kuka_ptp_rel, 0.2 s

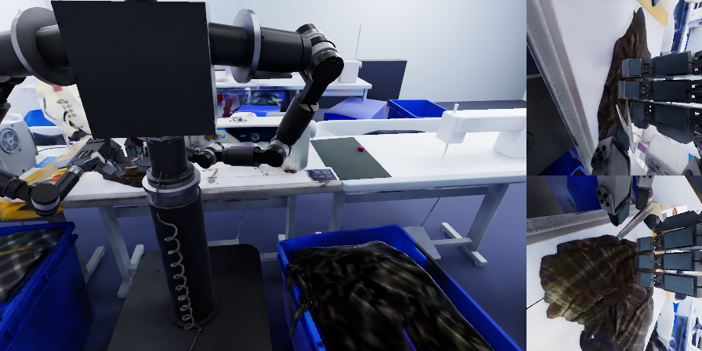R joints 114 -93 -135 -52 6 -21 6, 253 198 86, 0 24 -97, -92 -37 -9, 45, tips -112 -64 132, -112 -116 134, -87 -134 133, -63 -152 125. L joints -62 -46 -28 99 121 -90 43, 240 255 85, 21 -41 -89, 95 32 8, 10, tips -112 71 127, -94 93 121, -62 101 116, -42 122 111. Camera -812 -185 621, 87 -10 -49, -11 -99 0

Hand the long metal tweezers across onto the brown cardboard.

R: PTP_REL {A1 -0.10, A2 0.49, A3 -0.06, A4 -1.01, A5 0.10, A6 0.32, A7 0.19}
R: GRIP(47.7)
R: SET_thumb({thumb_x 0.0, thumb_y 1.5, thumb_z 1.1})
R: SET_index({index_x -1.5, index_y -1.9, index_z 0.6})
R: SET_middle({middle_x -1.5, middle_y -2.1, middle_z 0.7})
R: SET_ring({ring_x -1.4, ring_y -2.1, ring_z 0.6})
L: GRIP(8.5)
